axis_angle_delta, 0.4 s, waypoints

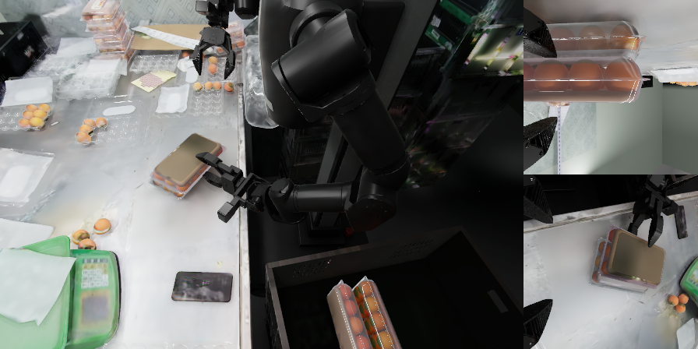R 273 -229 227, 17 57 -80, 96 -29 0, 92. L 312 50 88, 85 -52 2, -2 2 100, 75. Camera 112 633 756, -1 -62 -78, -100 2 0

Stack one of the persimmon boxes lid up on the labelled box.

right position: 0.0 0.0 0.0; rotation: -0.91 0.37 -0.19 0.1
left position: -4.1 2.3 1.0; rotation: 0.55 0.83 -0.07 1.2; gripper: 7.8
